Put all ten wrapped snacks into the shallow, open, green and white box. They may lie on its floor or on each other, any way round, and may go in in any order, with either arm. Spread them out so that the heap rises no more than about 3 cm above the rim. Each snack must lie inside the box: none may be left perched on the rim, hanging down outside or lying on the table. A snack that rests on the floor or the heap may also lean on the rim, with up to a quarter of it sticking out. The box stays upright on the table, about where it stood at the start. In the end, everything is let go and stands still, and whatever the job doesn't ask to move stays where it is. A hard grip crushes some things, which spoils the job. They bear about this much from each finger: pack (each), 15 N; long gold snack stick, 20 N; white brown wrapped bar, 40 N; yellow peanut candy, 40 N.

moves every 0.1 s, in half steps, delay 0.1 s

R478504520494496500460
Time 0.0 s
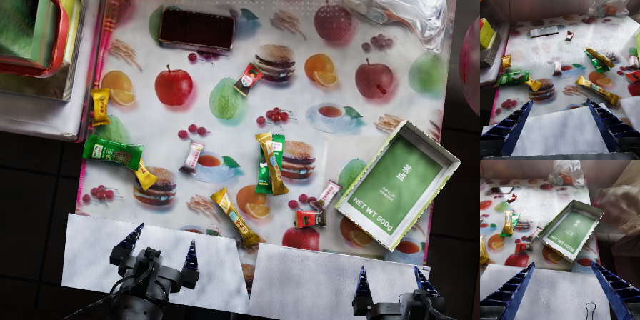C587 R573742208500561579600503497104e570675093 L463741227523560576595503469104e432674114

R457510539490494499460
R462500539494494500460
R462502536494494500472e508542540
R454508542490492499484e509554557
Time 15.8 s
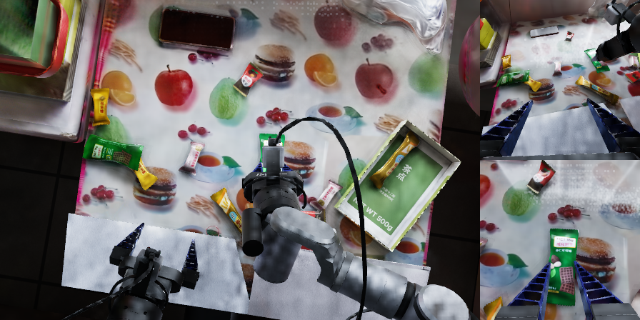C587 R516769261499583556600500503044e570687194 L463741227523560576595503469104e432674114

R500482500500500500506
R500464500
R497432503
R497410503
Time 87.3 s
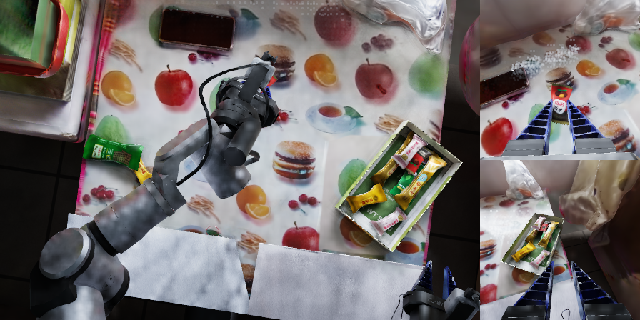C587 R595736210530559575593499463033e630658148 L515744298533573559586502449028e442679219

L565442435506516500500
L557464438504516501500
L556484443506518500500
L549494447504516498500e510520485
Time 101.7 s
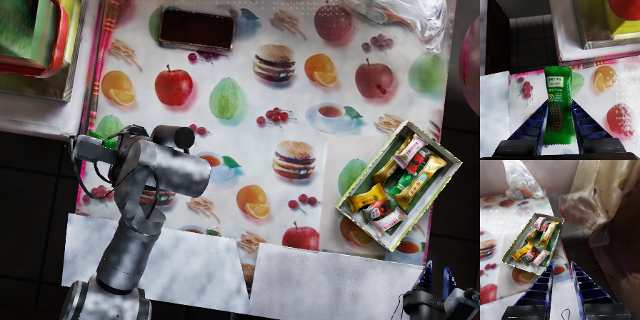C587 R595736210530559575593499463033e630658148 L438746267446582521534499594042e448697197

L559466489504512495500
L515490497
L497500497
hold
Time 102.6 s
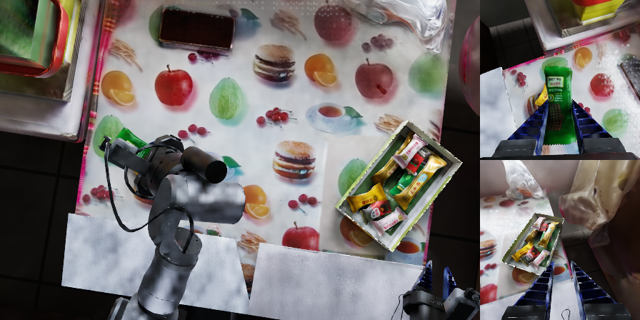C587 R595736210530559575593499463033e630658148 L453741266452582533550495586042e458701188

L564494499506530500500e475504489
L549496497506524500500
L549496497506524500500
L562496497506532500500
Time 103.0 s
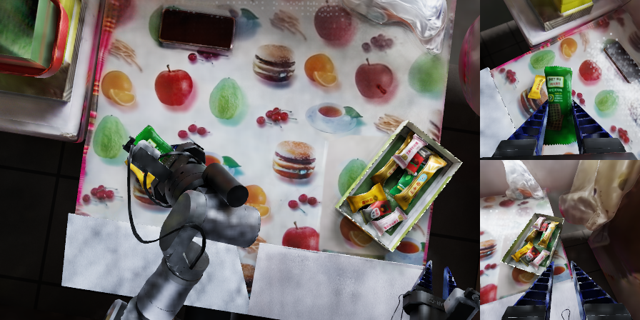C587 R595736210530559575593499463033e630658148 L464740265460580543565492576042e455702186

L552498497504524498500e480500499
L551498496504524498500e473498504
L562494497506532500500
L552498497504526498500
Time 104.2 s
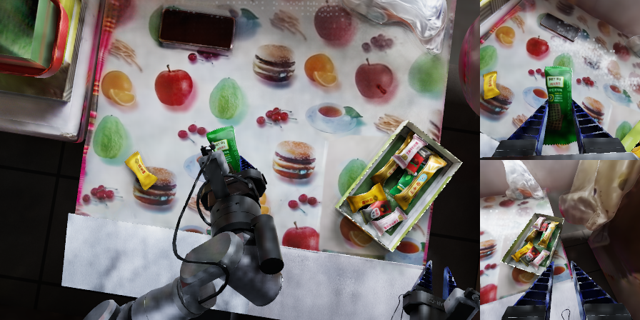C587 R595736210530559575593499463033e630658148 L497740262495576564595483528042e447702185

L550504490503524497500e483494514
L546506489503524497500e482492519
L563504490505532497500
L549506489503524497500
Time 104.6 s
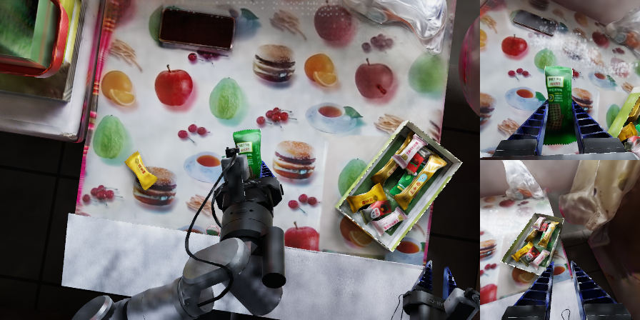C587 R595736210530559575593499463033e630658148 L509741259511575566598480507042e445701187

L547506490503524497500
L562510489503532497500
L546508489501522498500
L545508490503522497500
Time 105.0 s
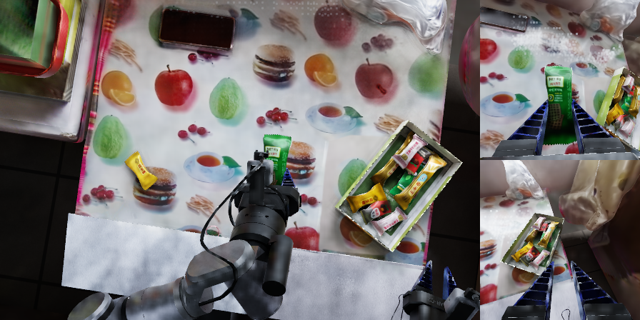C587 R595736210530559575593499463033e630658148 L519743257524573564597478490042e444700189

L563510487504532495500e492490525
L545508490503524497500e493490523
L545506490503524497500
L561510486503532497500
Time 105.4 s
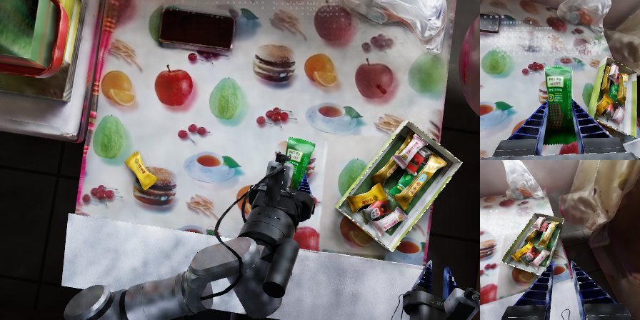C587 R595736210530559575593499463033e630658148 L530744255538571559592475471042e443699192

L545508490501522498500
L543508492501522498500
L563510485501532496500
L545508490501522496500
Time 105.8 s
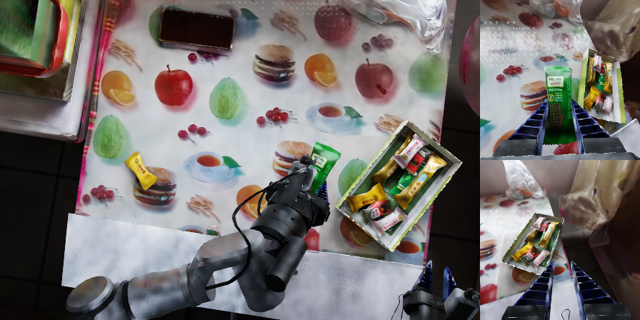C587 R595736210530559575593499463033e630658148 L542746252552569550583473452042e444697197

L542510494503522497500
L558512486501532496500
L543508492500522497500
L542508494501522498500
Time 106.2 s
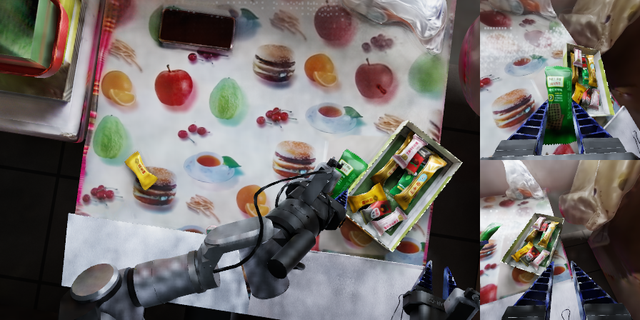C587 R595736210530559575593499463033e630658148 L551747250561568541574471439042e447694203

L563512485501532496500
L546506492501522496500
L541510495501516498500
L558512486500522497500
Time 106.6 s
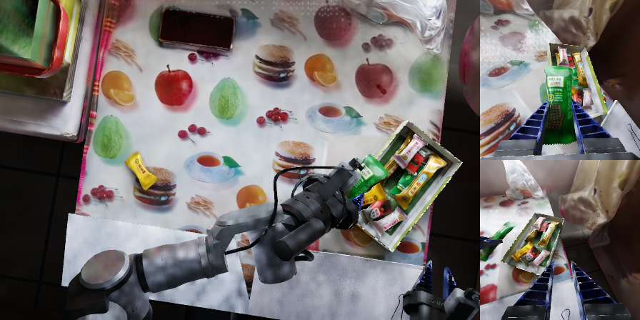C587 R595736210530559575593499463033e630658148 L562749247569566530561469427042e452691208

L554508488500518497500
L539516497502506501500
L536522494
L533518491
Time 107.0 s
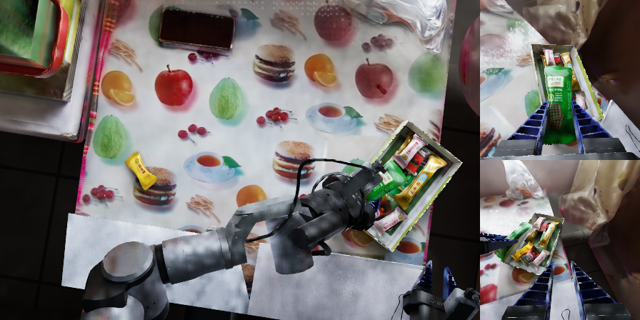C587 R595736210530559575593499463033e630658148 L572752245572565525555468423042e460689210

L525516495
L519512495
L511512499
L506514500e508492509
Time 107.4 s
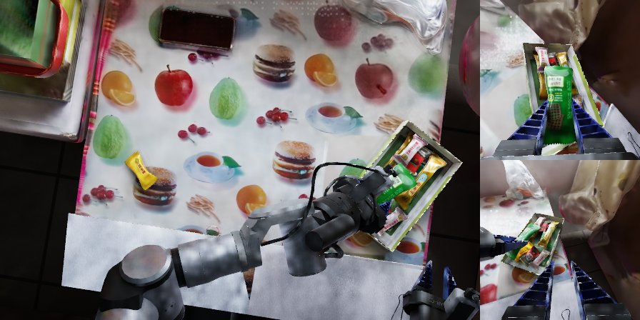C587 R595736210530559575593499463033e630658148 L576754244572565525555469423042e465689209

L503514500e505490509
L502512501
L500512500
L503510497
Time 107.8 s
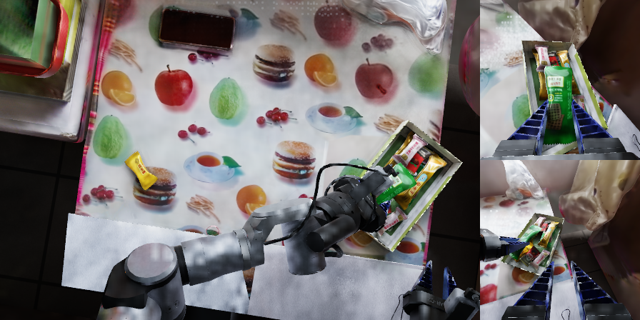C587 R595736210530559575593499463033e630658148 L576757244572565525555469423042e466688210

L501510498
L501508498500502500514
L501506498498502499512e502490510
L502502501500500500507
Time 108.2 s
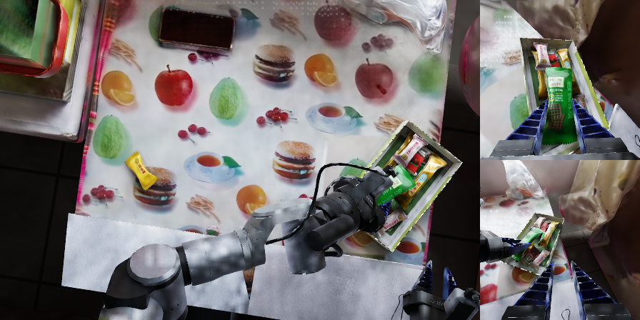C587 R595736210530559575593499463033e630658148 L577758243573565524554468423053e467688210

L497502503
hold
hold
hold
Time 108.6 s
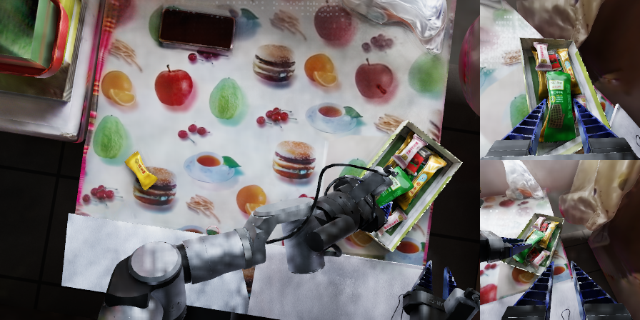C587 R595736210530559575593499463033e630657147 L576759244572565524555469422053e466688211

hold
R515500497 L497478500
R532500493 L494458500
R545500490 L476448506502494501495
R546502489499500502500 L457446508500488503495
R539500491 L458458504499488502500
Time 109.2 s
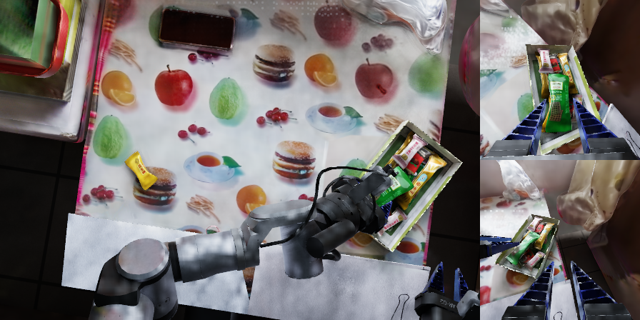C587 R603736209529559575593500463033e632651146 L571750244569567527559470425049e461687212

R521500494 L458460504500488500500
R503502497 L446460505500486503500
L440458507499486504500
L463470503499492502500
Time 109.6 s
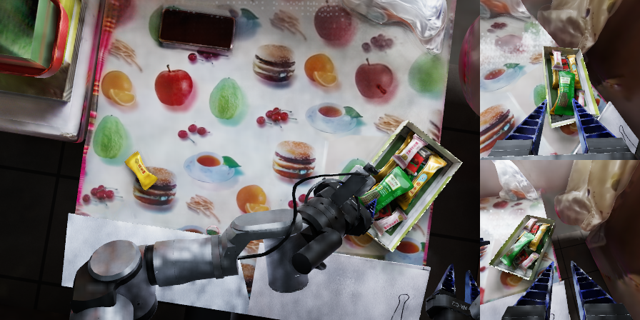C587 R605736208530559575593500463033e633647145 L561742245565568533566470431049e452688212

L462470505500492503500
L448464506499488504500
L441456508500486503500
L462470505502490501500
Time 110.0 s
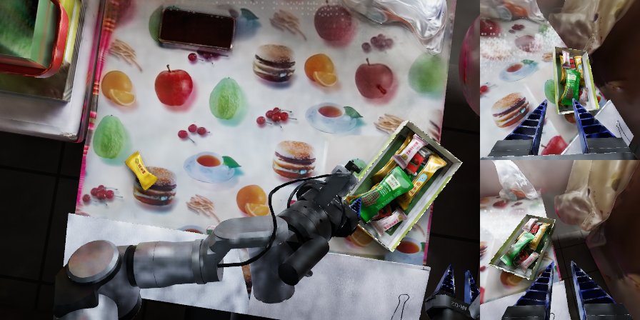C587 R605736208530559575593500463033e633647145 L551735247560570538572472437049e445687212

L459474505500488503500
L445470506499484504500
L451470508500486503500
L447484507499484504500
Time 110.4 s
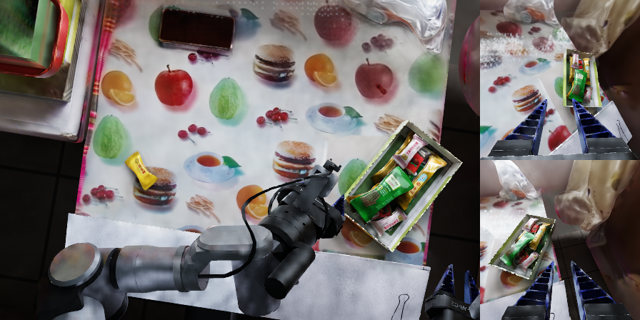C587 R605736208530559575593500463033e633647145 L542729247555572543579473444049e440686211

L433498509498478506500
L427502509496476507500
L428508508496476507500e475514471
L429512510498476506500e476516467
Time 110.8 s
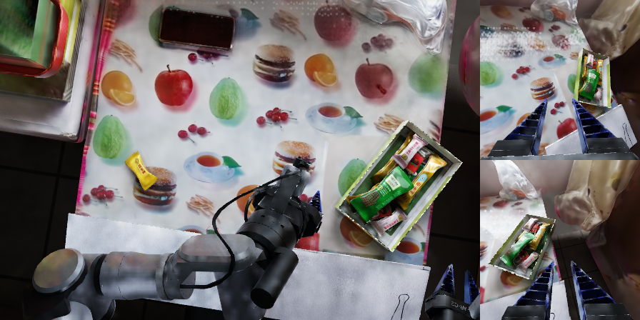C587 R605736208530559575593500463033e633647145 L528730250543575550588477459049e434687208

L428518505495476506500
L428518508496474507500
L428518508496474507500
L428520508495476506500
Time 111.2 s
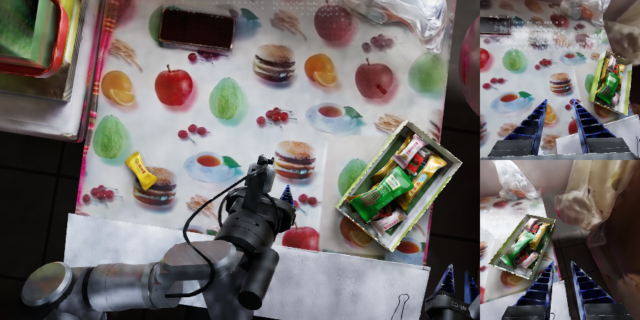C587 R605736208530559575593500463033e633647145 L513734251530579554595480476049e430688203

L456512505497486503500
L456512505497486503500
L440516507496478505500
L425520508496474507500e482506472
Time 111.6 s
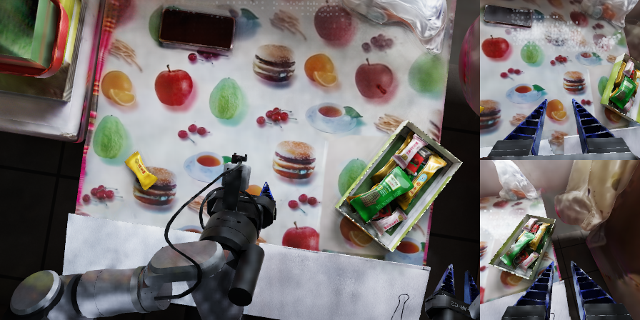C587 R605736208530559575593500463033e633647145 L502737252521581555598482490049e426689199

L456512505496486505500e491506479
L458514504496486505500
L441518508496478505500
L424524507495474506500
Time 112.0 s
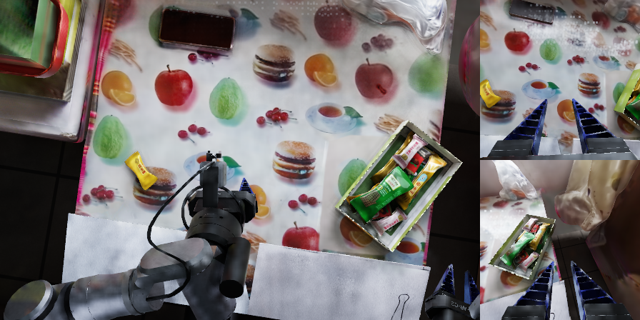C587 R605736208530559575593500463033e633647145 L492740253511583555599485503049e423689196

L451512506496484505500
L454512505496486505500
L438518508495480503500
L423524508492474506500
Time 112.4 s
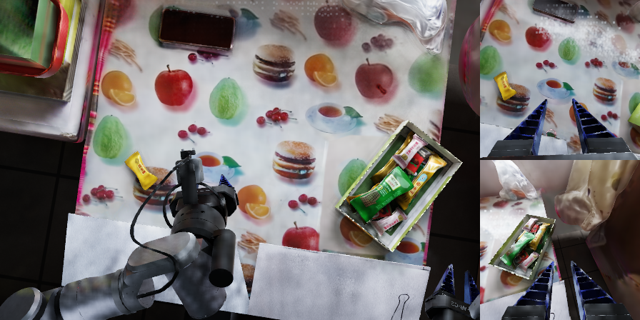C587 R605736208530559575593500463033e633647145 L480743254502585553598488516049e420689194

L452514504496484505500
L454512505496486505500
L437518507493480505500
L423522508493474505500
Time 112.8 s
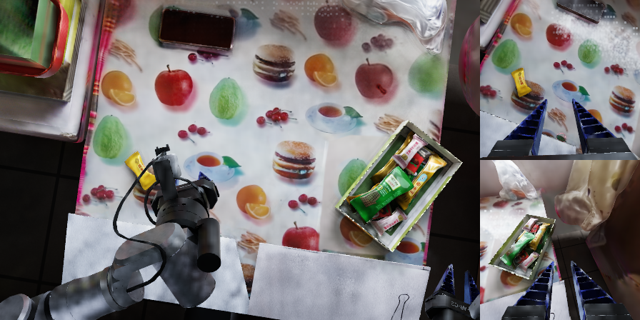C587 R605736208530559575593500463033e633647145 L469746255492587549595492529049e418688192

L452514504496484505500
L452514504496484505500
L442518506495480503500
L437520507493480505500
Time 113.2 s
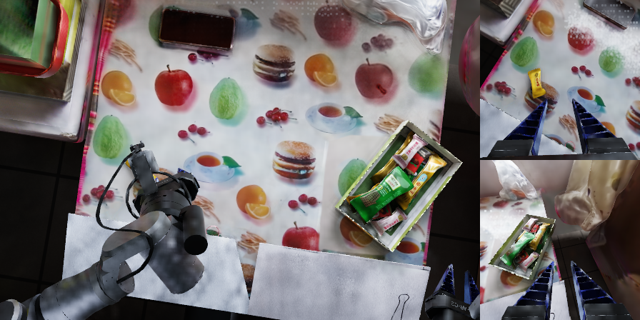C587 R605736208530559575593500463033e633647145 L458750256484588544591496542049e416687191

L451516506495484503500
L462518505496486502500
L469518503497490500500
L475518502499492502500
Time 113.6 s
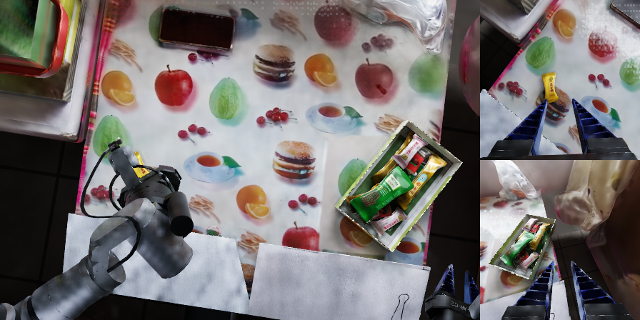C587 R605736208530559575593500463033e633647145 L451753257479590539586498550049e415686190

L477514502499494502500
L483512501499494502500
L486508501
L489508501499496502500e495492506
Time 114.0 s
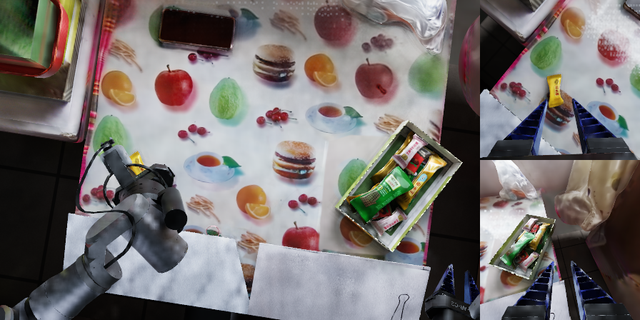C587 R605736208530559575593500463033e633647145 L447755257477590538584499554049e414686189

L489508501e494492508
L490506502499498502500
L490506502
L493504502
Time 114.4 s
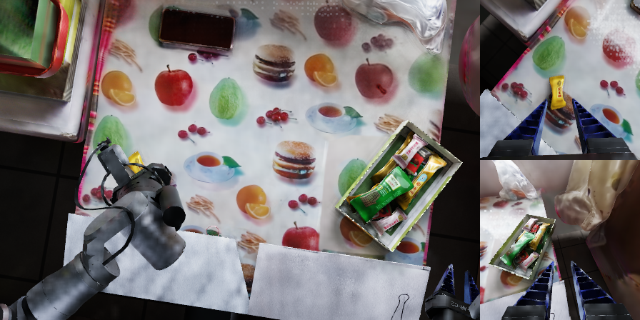C587 R605736208530559575593500463033e633647145 L446757257476590537583500555049e414685190

L494502500
L494502500
L496500502
L497500500
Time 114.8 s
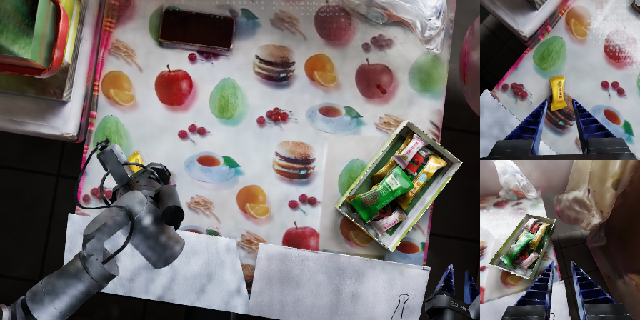C587 R605736208530559575593500463033e633647145 L446757257476590537583500555049e414686190

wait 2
L494522508500498500500
L488546514
L492550509
L496542505
L500528503
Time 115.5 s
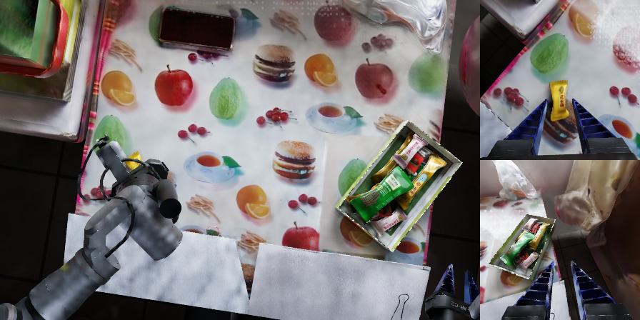C587 R605736208530559575593500463033e633647145 L443766259475590536583500556049e415687190

L503518500
L503508500500500500461
L504504498500500500461
L504500501500500500475
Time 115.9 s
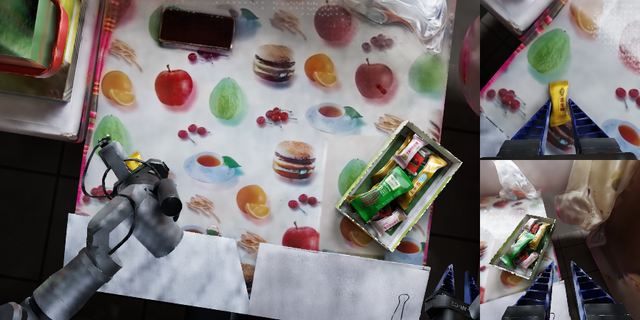C587 R605736208530559575593500463033e633647145 L443768259475590536583500556021e416688190

L504502501500500500490
L503502500498500499490
L504500498498500499490
L504482498
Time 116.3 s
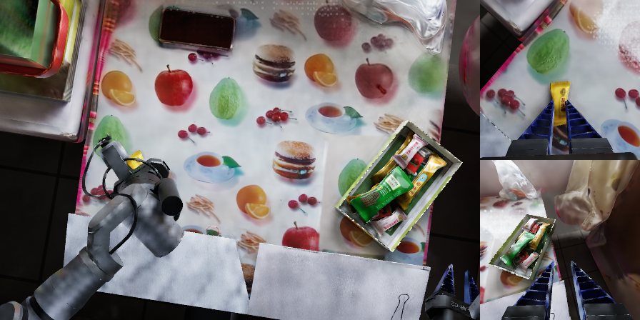C587 R605736208530559575593500463033e633647145 L443768260475590536583500556021e416687190

L501464498
L499432504
L500410506
L504438508
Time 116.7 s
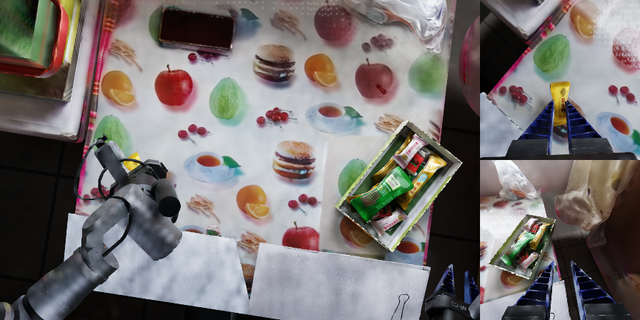C587 R605736208530559575593500463033e633647145 L443756259475590535582501557021e414685191

L503478505
hold
hold
hold
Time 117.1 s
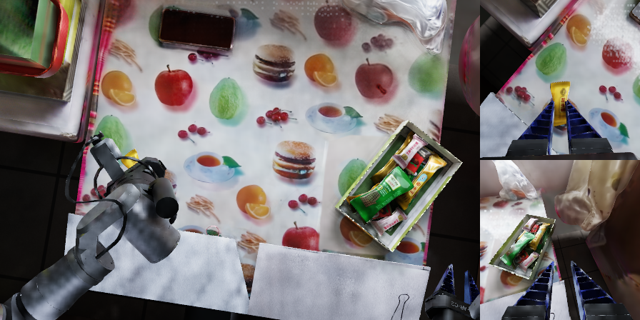C587 R605736208530559575593500463033e633647145 L444754259475590536583500556021e413684192

L528478495503506500490
L560458488504514498490
L590440487505520494490
L599434484505522494490
L604430485507522495490
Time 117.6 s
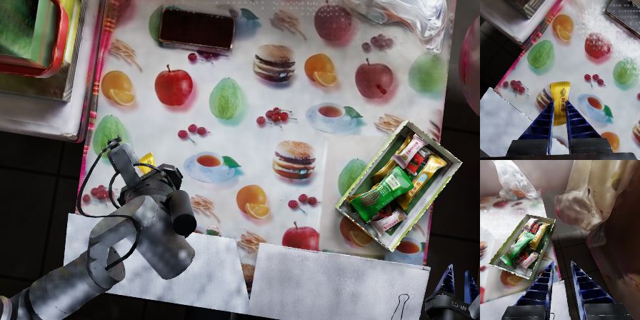C587 R605736208530559575593500463033e633647145 L458743256481590540589497546021e417684196

L602432484507522495490
L598434483507524495490e535486555
L595436483505524494490e519444586
L583458489507524495490
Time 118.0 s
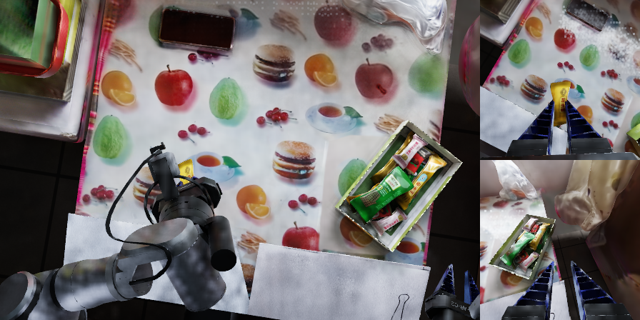C587 R605736208530559575593500463033e633647145 L479730251492589545594492532021e424683204

L575480492508526496490
L571496484504524495490
L571502487505522494490e521484528
L571510487504524493490e521482528
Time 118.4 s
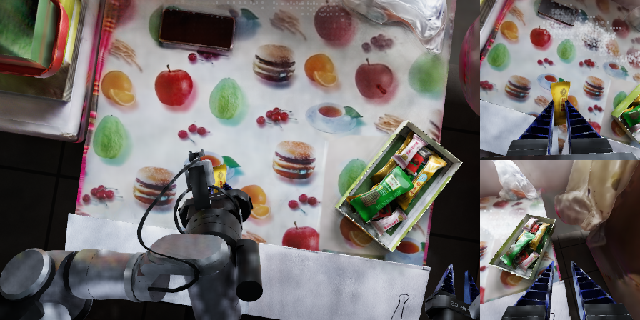C587 R605736208530559575593500463033e633647145 L494728249503587550598487516021e428680212

L568512487504526495490
L549510492503516497490
L550512490503516497490
L562516489504520495490e522496514
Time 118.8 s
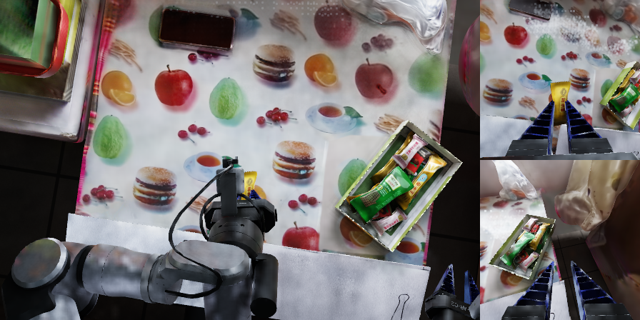C587 R605736208530559575593500463033e633647145 L505730247513585551599485501021e432679215

L571520484502524494490e525498513
L548514493503516497490
L548514493503516497490
L562516489502522494490
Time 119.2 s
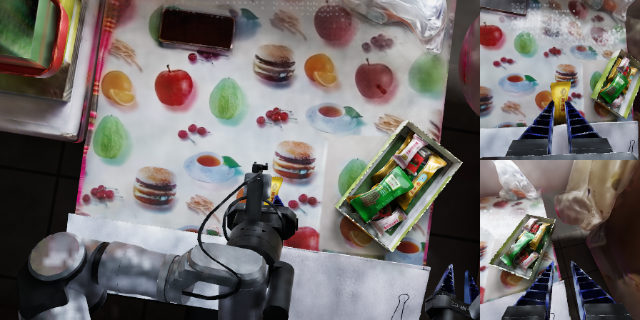C587 R605736208530559575593500463033e633647145 L517734245522584550597481487021e437679217

L570520485502524494490
L546514492503514497490
L547514490501516496490
L562516489502522494490
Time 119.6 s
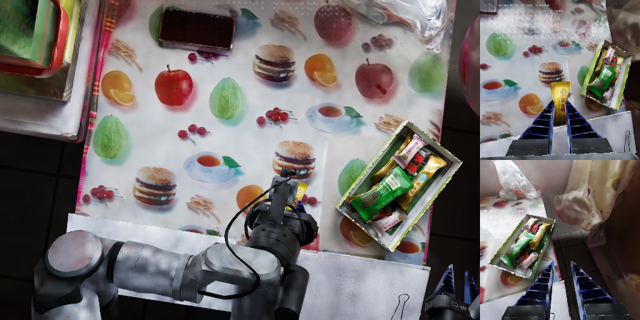C587 R605736208530559575593500463033e633647145 L529737242533582546594478473021e442681217

L570520485502522494490
L549514492501516496490
L548514493501516496490
L560518491502520494490e528514492
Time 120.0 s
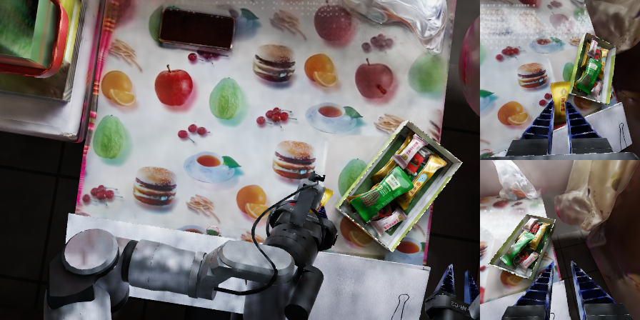C587 R605736208530559575593500463033e633647145 L540740240542580542588474461021e446682217

L570520485501524493490e532516490
L545516490498514496490
L545514493501514496490
L562516489502522494490
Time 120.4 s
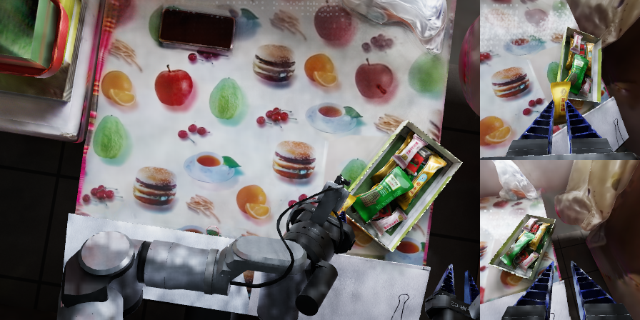C587 R605736208530559575593500463033e633647145 L552743237551578536581471449021e452684216

L570520485500524494490
L546514495500514497490
L546514495501514496490
L560518488500522494490
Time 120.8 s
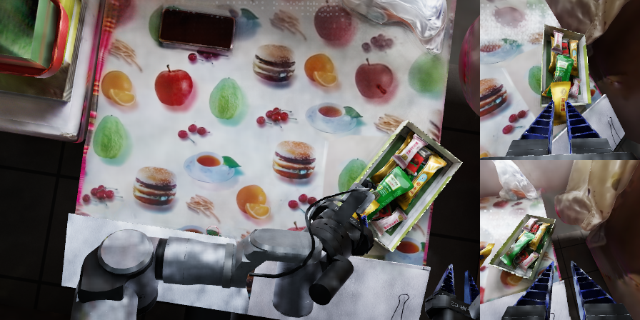C587 R605736208530559575593500463033e633647145 L564747234558576528572468438021e459683217

L568520487500524494490
L545514496501514496490
L537520497500510497490
L538524492500512497490
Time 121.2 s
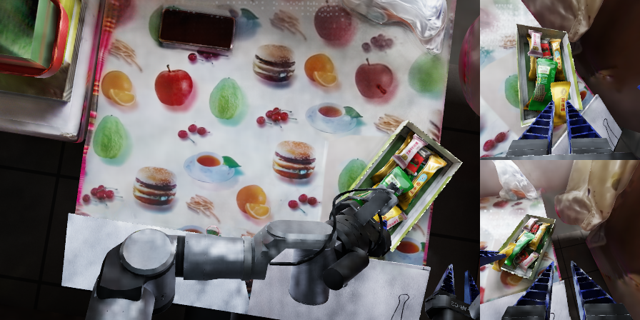C587 R605736208530559575593500463033e633647145 L574750232564574520562465429021e466682217

L536522494501510498490
L528520498501508498490
L523514498501508498490
L512508502
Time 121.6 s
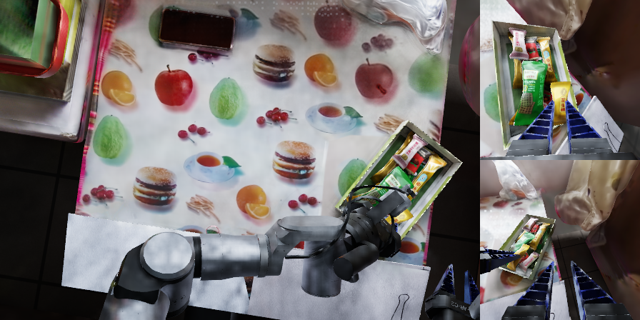C587 R605736208530559575593500463033e633647145 L581754230567573515556464425021e472682216

L507510501
L506514500
L504514498
L501512498
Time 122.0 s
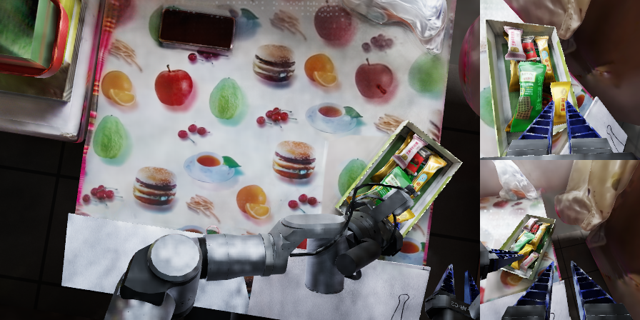C587 R605736208530559575593500463033e633647145 L582756230567573515556465425021e474682215

L501510498e507492504
L503512500e509492505
L503510503
L503506500500500500518
